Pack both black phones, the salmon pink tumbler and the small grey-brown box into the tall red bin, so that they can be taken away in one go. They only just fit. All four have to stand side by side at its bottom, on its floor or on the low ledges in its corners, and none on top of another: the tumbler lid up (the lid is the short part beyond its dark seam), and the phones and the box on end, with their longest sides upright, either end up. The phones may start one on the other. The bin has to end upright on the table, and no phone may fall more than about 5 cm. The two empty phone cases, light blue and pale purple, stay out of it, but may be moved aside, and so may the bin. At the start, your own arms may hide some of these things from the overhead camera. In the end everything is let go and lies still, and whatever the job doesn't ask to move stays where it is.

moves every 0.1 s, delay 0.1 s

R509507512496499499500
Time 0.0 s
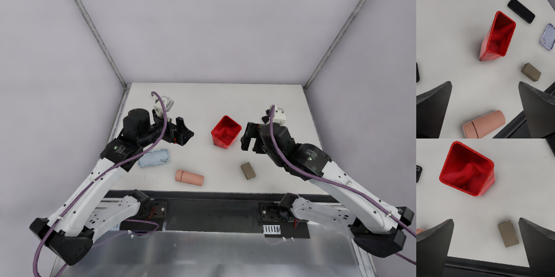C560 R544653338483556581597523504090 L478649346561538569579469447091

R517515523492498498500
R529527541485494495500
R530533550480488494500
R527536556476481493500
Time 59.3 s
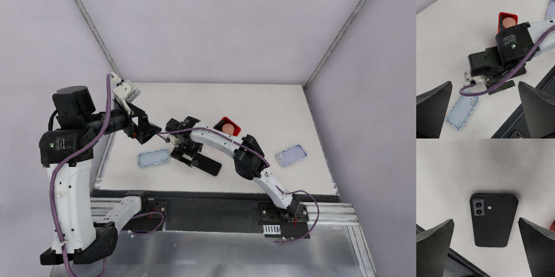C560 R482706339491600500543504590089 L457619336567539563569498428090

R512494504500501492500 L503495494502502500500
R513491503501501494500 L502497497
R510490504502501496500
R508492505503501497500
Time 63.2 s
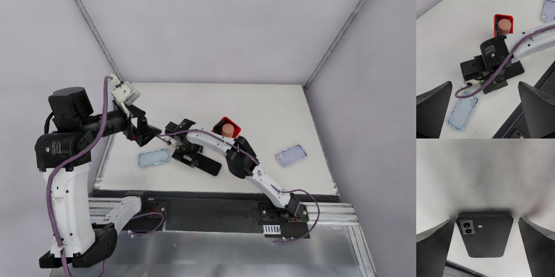C560 R484713341498600501544500590089 L458618334568537563568500426090

R498501499
R498501498500498501460
R498500498500498501460
R497500498500498501460
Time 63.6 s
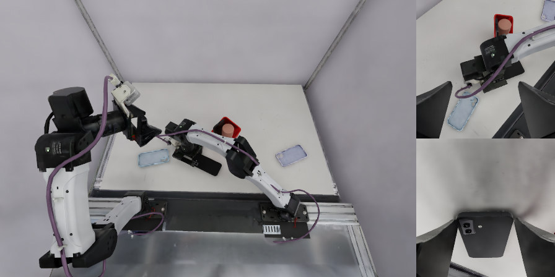C560 R484713342498600501544500590075 L458618334568537563568500426090

R497500497499499501460
R503487492500499501460
R509475486500499501460
R518461476503500508490
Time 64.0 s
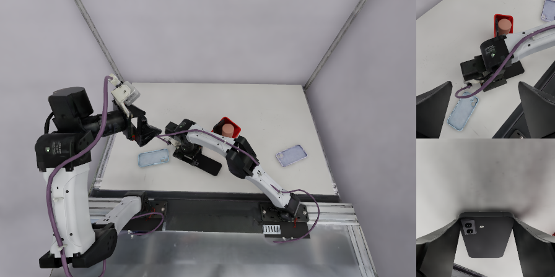C560 R485713341498600501544500590071 L458618334568537563568500426090

R524447469507501515490
R525434467513503526490
R514425475520505537490
R505427485525507545490
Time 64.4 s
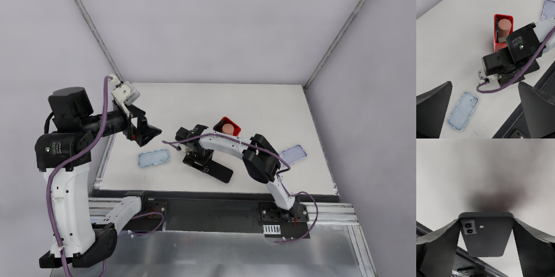C560 R500703329489599505545500589071 L458618334568537563568500426090

R503433491526508547490
R505438498527509546490
R507438505527510545490
R508434513529510545490
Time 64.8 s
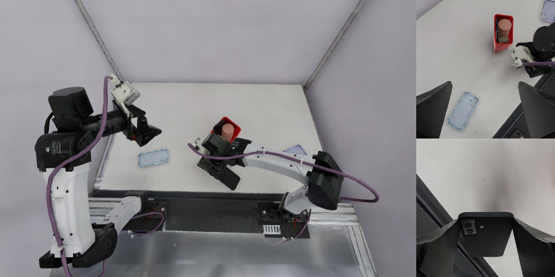C560 R508691322458588523550501587071 L458618334568537563568500426090

R511429519530510545490
R516426529531511545490
R521423536532512544490
R526420544533512543490
